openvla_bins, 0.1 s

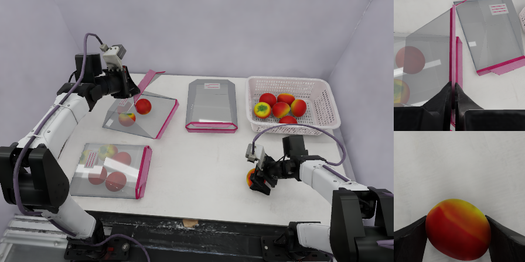R 205 167 855, -65 20 73, 36 -77 53, 68. L -209 -145 835, 47 -33 82, 88 9 -47, 3. Camera 838, -3 -57 -82

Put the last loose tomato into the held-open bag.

127 122 120 129 128 128 97 128 128 128 128 128 128 0
